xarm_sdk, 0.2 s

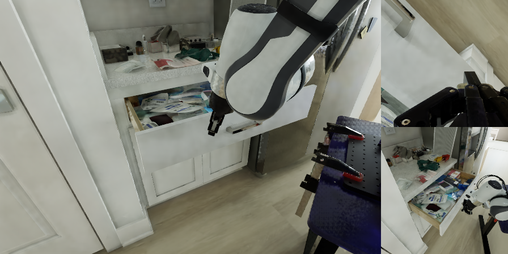R 497 188 -116, 35 -14 -93, -28 93 -25, 1. Camera 236 605 194, 55 -66 -51, -79 -61 -6
arm.set_servo_cartesian([496.8, 188.4, -116.3, -164.9, 16.2, -158.7])
arm.set_gripper_position(6)

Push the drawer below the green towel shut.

arm.set_servo_cartesian([512.9, 185.3, -111.4, -165.8, 19.3, -159.4])
arm.set_gripper_position(2)
